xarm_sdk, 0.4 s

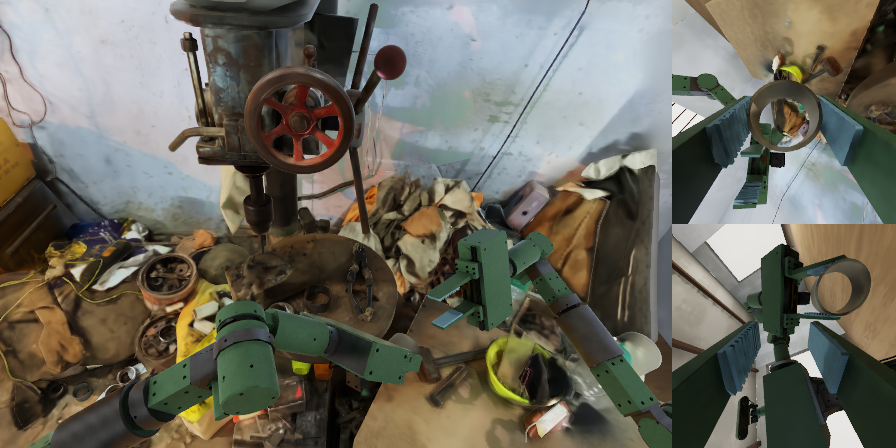R 437 21 474, -50 87 4, -41 -20 -89, 43. L 402 86 407, 18 -75 -64, 68 56 -47, 54. Camera 110 236 918, 77 -11 -63, -10 -99 4
right.set_servo_cartesian([437.4, 20.9, 474.4, -87.5, 27.2, 31.2])
right.set_gripper_position(427)
left.set_servo_cartesian([402.0, 86.1, 406.7, -143.6, 37.8, 153.5])
left.set_gripper_position(537)

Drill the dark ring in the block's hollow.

right.set_servo_cartesian([452.4, 1.4, 585.9, -80.3, 22.2, 18.7])
right.set_gripper_position(621)
left.set_servo_cartesian([460.9, 141.8, 403.1, -156.6, 39.2, 160.9])
left.set_gripper_position(139)
